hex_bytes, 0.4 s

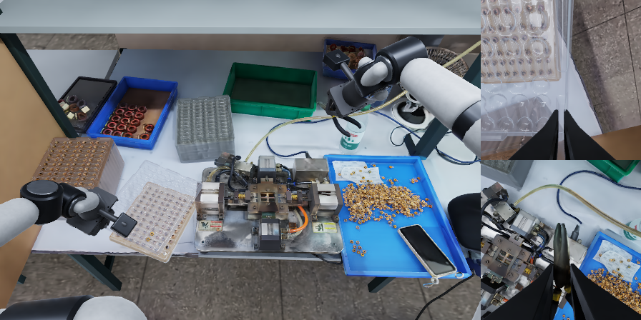R 226 507 562, -24 86 44, 88 0 48, 15. L -347 702 349, -8 99 8, -42 4 -91, 5. Camera 877, 0 78 62, 100 0 0

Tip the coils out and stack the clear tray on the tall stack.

800800800800800800FFF9CC6E877385D7978C4FFF
